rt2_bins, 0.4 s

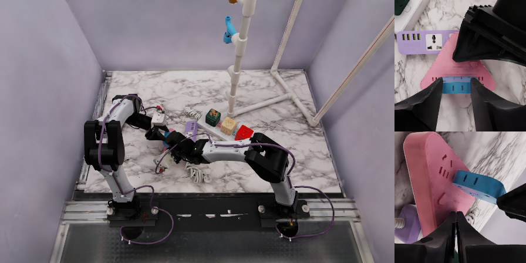R 283 130 67, 47 50 -73, 53 50 68, 0. L 299 175 116, -12 -86 -49, -99 15 -1, 37. Camera -168 44 968, 49 0 -87, -1 -100 0

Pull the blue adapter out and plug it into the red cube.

0 128 128 128 128 128 128 255 128 128 128 128 128 128 0
